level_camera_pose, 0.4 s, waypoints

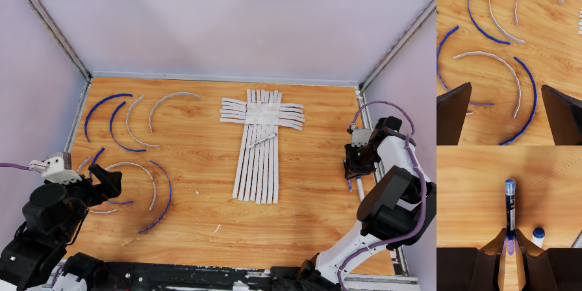R 451 834 269, 0 99 13, 100 0 -3, 9. L -309 644 199, 0 46 89, 95 -28 15, 87. Camera 855, 0 91 41, 100 0 0
R613709317500599513600500497009 L423661300500546589595472515087

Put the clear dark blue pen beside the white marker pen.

R613709319500599516600500497000
